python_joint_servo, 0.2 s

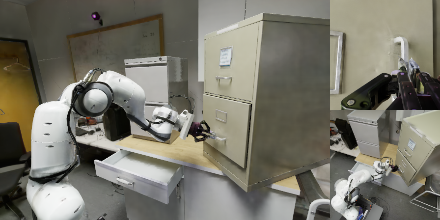R joints -6 11 -9 -113 -90 135 15, 660 -323 222, 39 -84 -37, -33 25 -91, 12. Camera -159 -539 586, 81 53 -24, 54 -84 -5
arm.servo_j([-0.105, 0.196, -0.155, -1.966, -1.573, 2.348, 0.255])
arm.gripper.move(0.012)

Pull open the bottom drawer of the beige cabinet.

arm.servo_j([-0.061, 0.014, -0.129, -2.190, -1.594, 2.287, 0.311])
arm.gripper.move(0.000)
